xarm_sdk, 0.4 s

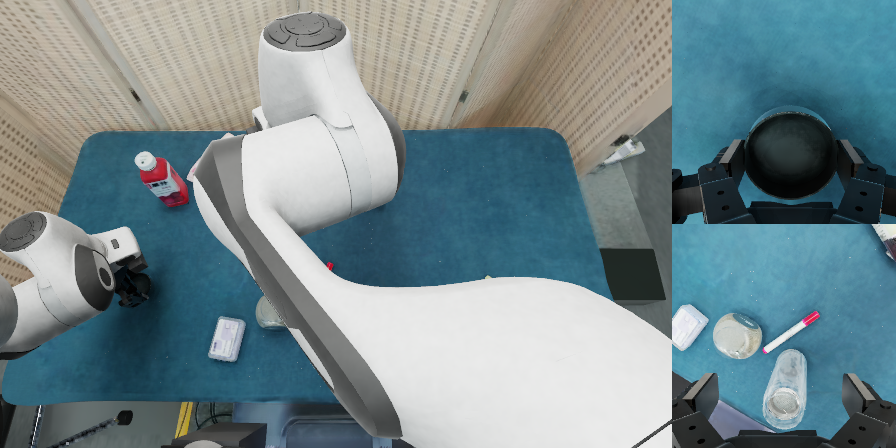R 431 34 329, -8 7 -99, 52 -85 -10, 85. L 381 441 51, -1 0 -100, -83 -56 0, 60. Camera 193 -20 870, 39 1 -92, 2 -100 0
right.set_servo_cartesian([431.2, 34.0, 329.3, -174.2, 1.8, 32.0])
right.set_gripper_position(847)
left.set_servo_cartesian([380.7, 440.6, 51.2, 179.7, 0.2, -55.8])
left.set_gripper_position(595)

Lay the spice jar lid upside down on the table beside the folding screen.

right.set_servo_cartesian([429.9, 24.0, 335.2, -180.0, 0.1, 30.2])
right.set_gripper_position(845)
left.set_servo_cartesian([389.6, 442.7, 32.2, 180.1, 0.2, -56.2])
left.set_gripper_position(195)
